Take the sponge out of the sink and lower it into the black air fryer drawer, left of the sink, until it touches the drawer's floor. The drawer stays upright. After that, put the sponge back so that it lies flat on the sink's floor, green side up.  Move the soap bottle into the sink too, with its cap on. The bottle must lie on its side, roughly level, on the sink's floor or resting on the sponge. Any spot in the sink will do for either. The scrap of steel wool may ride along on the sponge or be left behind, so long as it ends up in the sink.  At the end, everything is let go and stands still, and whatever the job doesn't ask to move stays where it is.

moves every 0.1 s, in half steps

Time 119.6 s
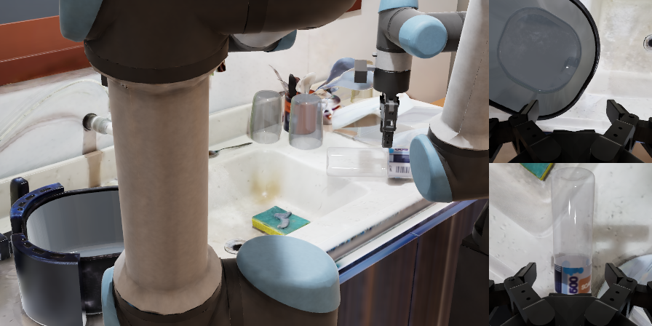C524 R574636595500600499514501599085 L464611499500600500567500574085

R499526506
R497534505
R496538503
R496544503
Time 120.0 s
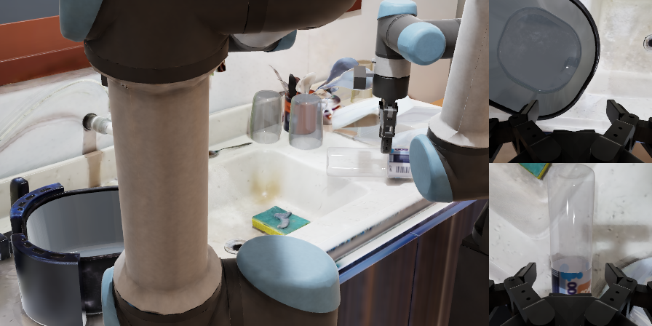C524 R574640596500600499515501599085 L464611499500600500567500574085

R496546501
R496548501
R496550501
R496540501
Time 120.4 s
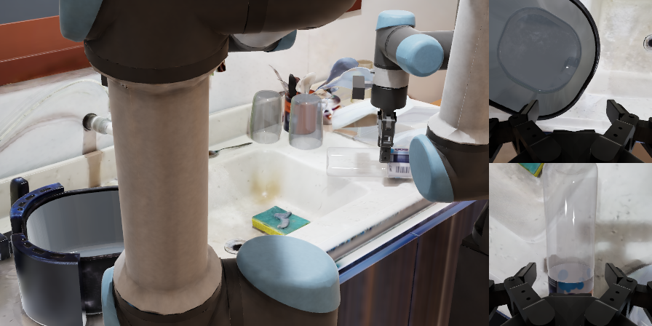C524 R574646596500600499515501599085 L464611499500600500567500574085

R496536499
R496532499
R496528499
R496524501
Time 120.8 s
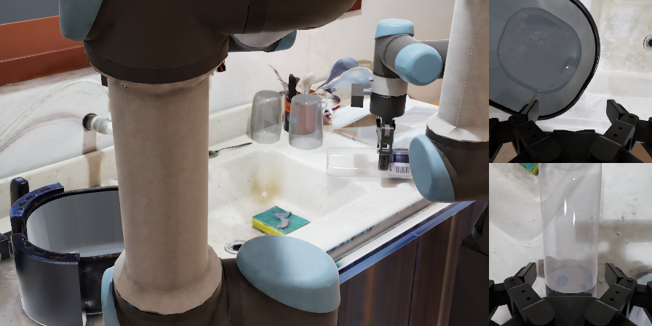C524 R573650596500600499515501599085 L464611499500600500567500574085

R496518501
R498510500
R498504500502500500460
R498500498502500500460
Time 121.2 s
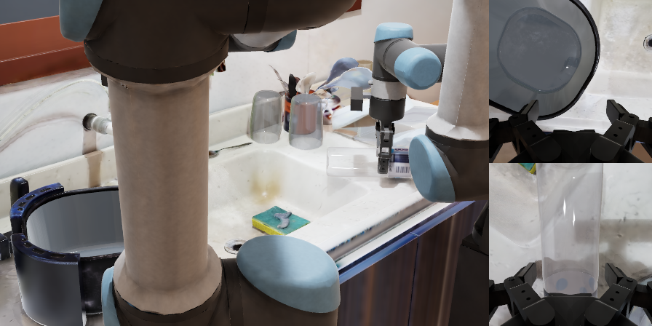C524 R573651596500600499515501599085 L464611499500600500567500574085

R498498498502500500460
hold
R500496500500500500460
R500494500500500500460
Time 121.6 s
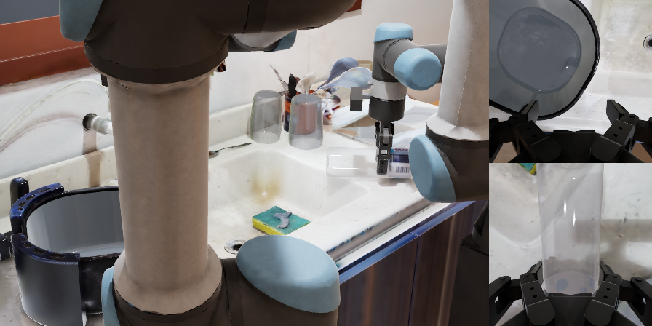C524 R573651596500600500515500599062 L464611499500600500567500574085

R497484494500500500460
R494474491500500500460
R492464487
R490458485
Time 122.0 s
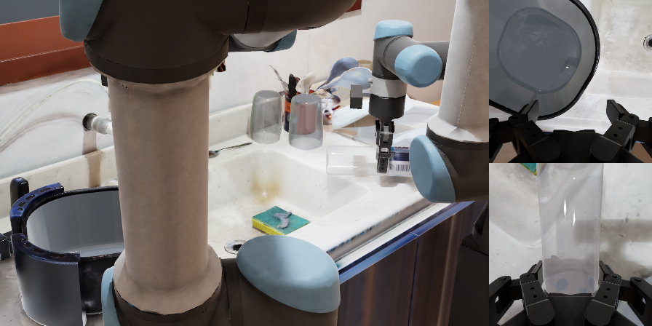C524 R573649594500600500515501599061 L464611499500600500567500574085

R487456484
R490460487
R490460485
R490458485
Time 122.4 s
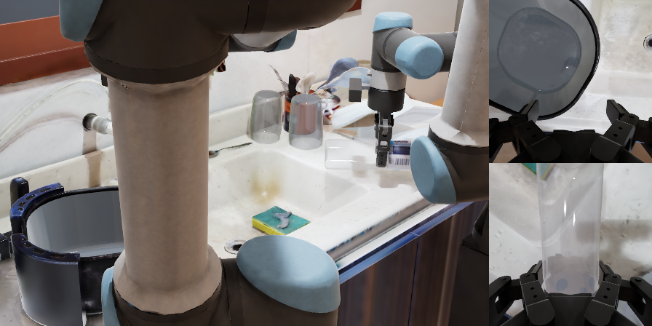C524 R572645592500600499515501599061 L464611499500600500567500574085

R488456486
R487454484
R487452484
R490458485
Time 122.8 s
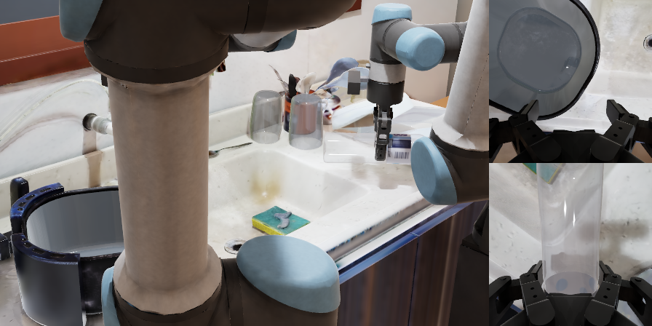C524 R570640590500600499515501599061 L464611499500600500567500574085

R492468491
R495478497
R496486501
R498490502
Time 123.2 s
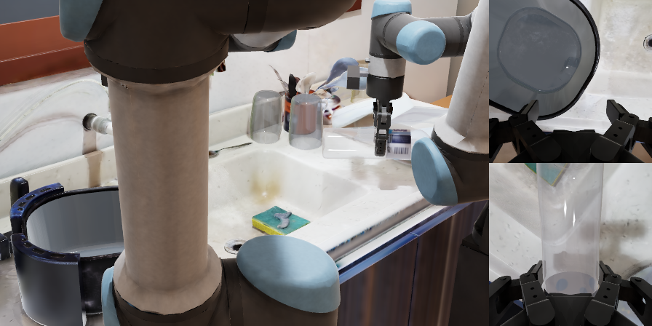C524 R569637588500600500515501599061 L464611499500600500567500574085

R498494502
R498496502
hold
hold
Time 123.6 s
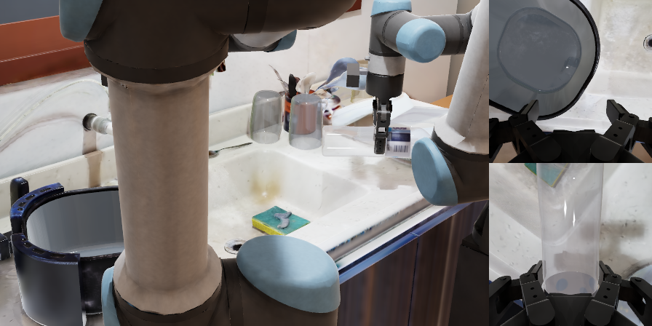C524 R569636589500600500515500599061 L464611499500600500567500574085

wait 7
R492504501
R463506508500496500490
R416512518500490500490
R358524523500484502490
R298540517502480502490
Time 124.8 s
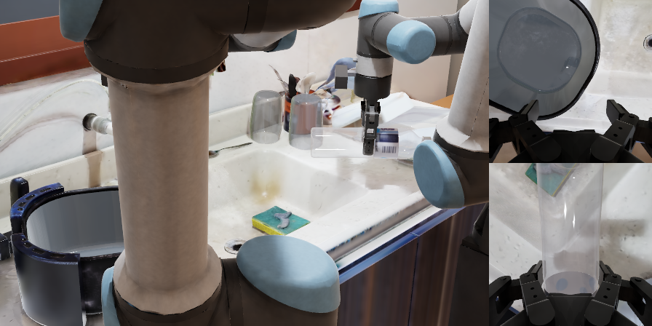C524 R561638590499600500512500599061 L464611499500600500567500574085

R240564496503476504490
R283558489503480504490
R252582457501478504490
R231606418501476504490
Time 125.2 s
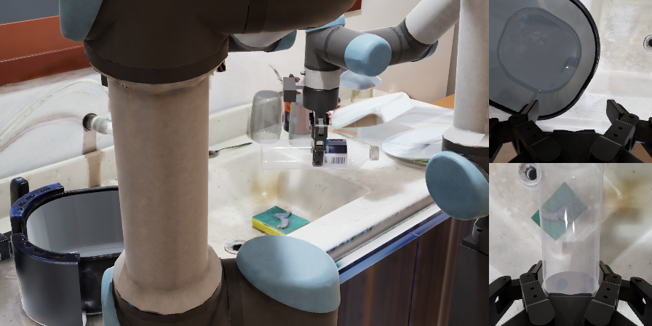C524 R533645590498600501502499600061 L464611499500600500567500574085

R283588424501482504490
R265612386499480504490
R329584408498486502490
R318604378498484502490
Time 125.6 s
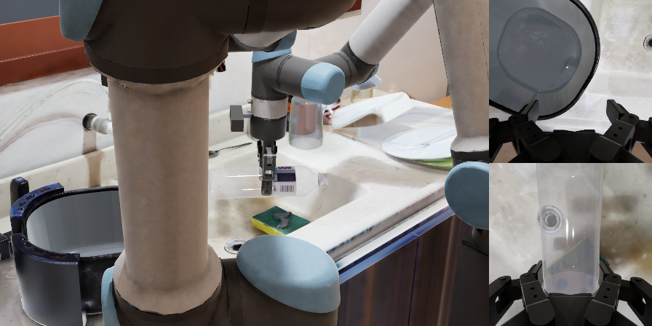C524 R506657579497600500494500600061 L464611499500600500567500574085

R322614355498482502490
R361594379498486502490
R374594375498486502490
R406574398498490502490
